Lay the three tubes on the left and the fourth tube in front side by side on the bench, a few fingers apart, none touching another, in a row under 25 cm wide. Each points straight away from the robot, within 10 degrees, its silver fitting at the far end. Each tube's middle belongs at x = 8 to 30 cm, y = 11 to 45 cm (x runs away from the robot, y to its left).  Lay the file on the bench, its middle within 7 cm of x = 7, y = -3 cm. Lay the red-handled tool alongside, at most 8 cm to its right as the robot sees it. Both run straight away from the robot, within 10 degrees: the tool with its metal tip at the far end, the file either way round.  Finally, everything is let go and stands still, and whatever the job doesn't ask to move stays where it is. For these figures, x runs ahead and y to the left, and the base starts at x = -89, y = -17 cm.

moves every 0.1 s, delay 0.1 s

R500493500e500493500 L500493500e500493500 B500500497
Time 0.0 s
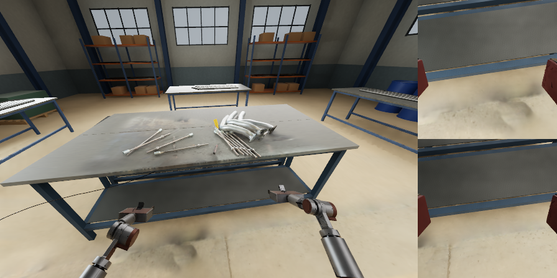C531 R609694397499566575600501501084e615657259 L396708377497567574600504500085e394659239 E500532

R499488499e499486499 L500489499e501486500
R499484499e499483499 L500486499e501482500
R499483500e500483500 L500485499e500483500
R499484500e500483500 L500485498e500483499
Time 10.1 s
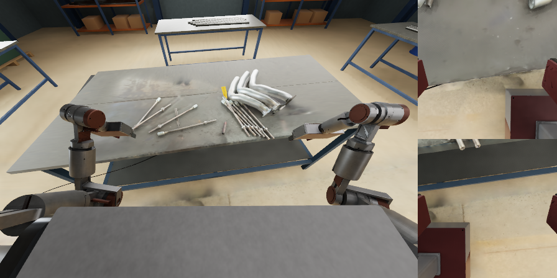C553 R618642355501593537600499500084e627638283 L385646366500592538600500501085e380637284 E500554

B519507500
B520507500
B520507500
B520506500
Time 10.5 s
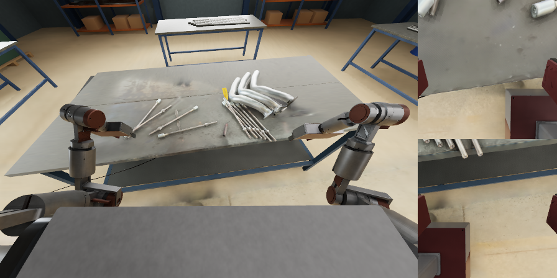C554 R614644355501593537600499501084e624641282 L381649365500592538600500501085e376640283 E500554

B519506500
B519506500
B519506500
B519507500
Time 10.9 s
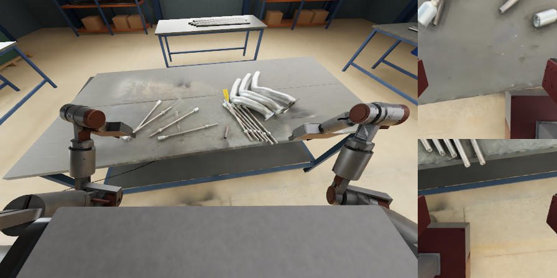C554 R613644356501593537600499501084e623640284 L380649366499592538600500501085e375639284 E500554

B520507500
B520507500
B520507500
B520506500
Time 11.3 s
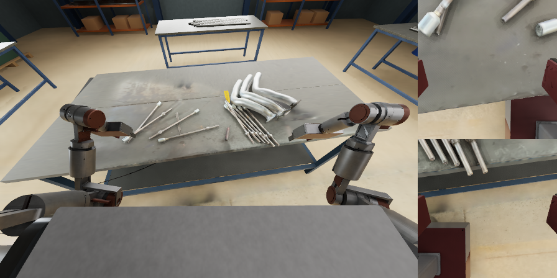C554 R614644356501593537600499501084e623641284 L381649366500592538600500501085e376640285 E500554

B519506500
B519506500
B519506500
B519507500
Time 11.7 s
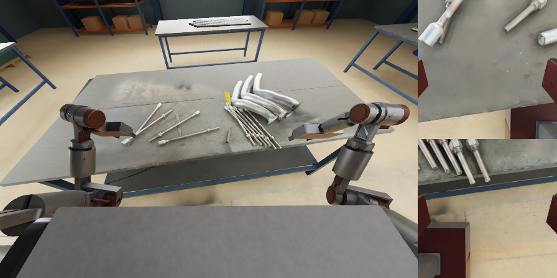C554 R616646357501593537600499500084e625642284 L383651370500592538600500500085e377641288 E500554

B520507500
B520507500
B520507500
B520506500
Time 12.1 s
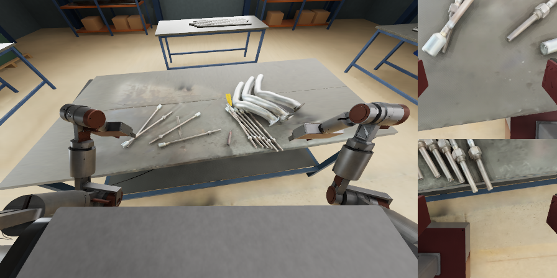C554 R616643354501593537600499500084e625639281 L383648365500592538600500500085e377638283 E500554

B519506500
B519506500
B519506500
B519507500
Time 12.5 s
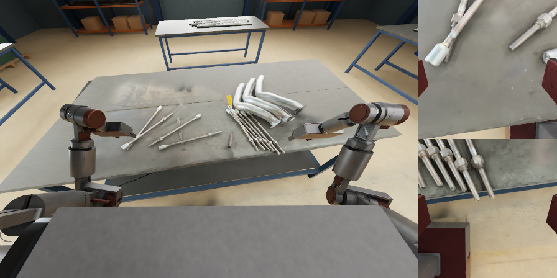C554 R617640352501593537600499500084e627637279 L385645363500592538600500501085e379636281 E500554

B520507500
B520507500
B520507500
B520506500
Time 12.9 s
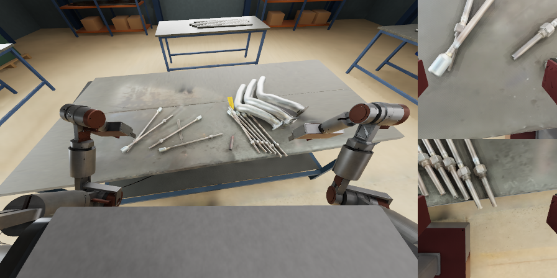C554 R614647352501593537600499500084e623643279 L382652364500592538600500500085e376642282 E500554

B519506500
B519506500
B519506500
B519507500
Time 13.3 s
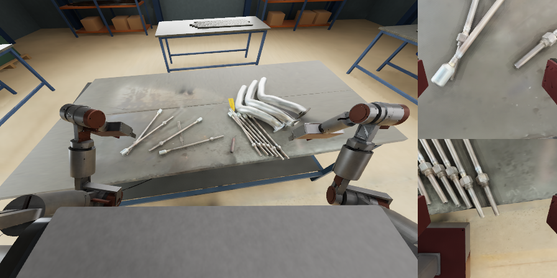C553 R614643355501593537600499501084e624640283 L381648365499592538600500501085e376639283 E500554

B520507500
B520507500
B520507500
B520506500
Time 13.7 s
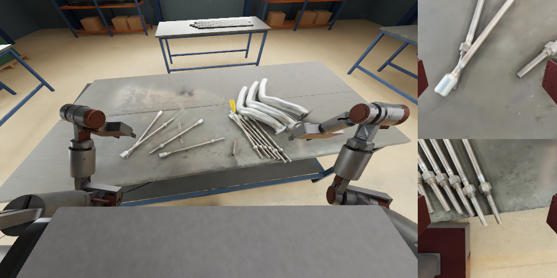C554 R617647358501593537600499501084e627643286 L385651368500592538600500501085e380642286 E500554

B519506500
B519506500
B519506500
B519507500
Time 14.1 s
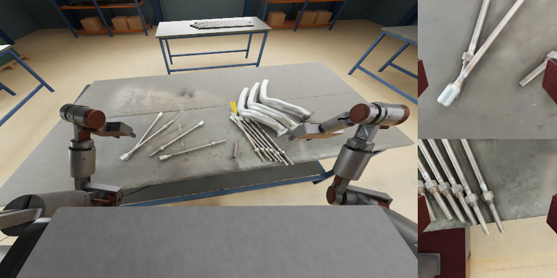C554 R617645353501593537600499500084e627641281 L385649364500592538600500501085e379640283 E500554

B519507500
B520507500
B520507500
B520506500
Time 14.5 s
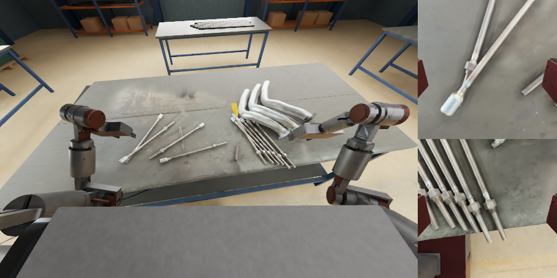C554 R613644354501593537600499499084e621641281 L380649367500592538600500500085e374640285 E500554

B520506500
B519506500
B519506500
B514505500
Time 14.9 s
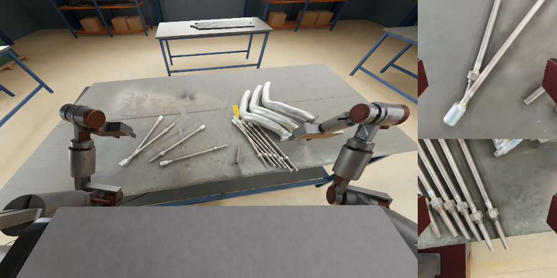C554 R614645353501593537600499499084e623642280 L381650366500592538600500500085e375641284 E500554

B510504500
B505503500
hold
hold
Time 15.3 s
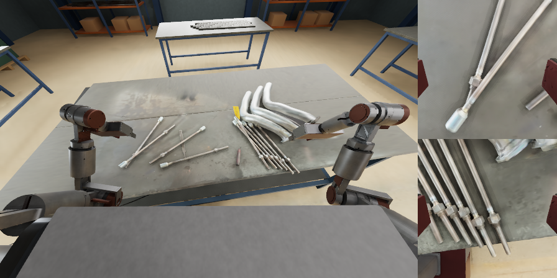C554 R614644355501593537600499500084e624640282 L382649366500592538600500500085e376640285 E500554

hold
L500502501499493500460
L502505502498487500460
L504509504497477500475
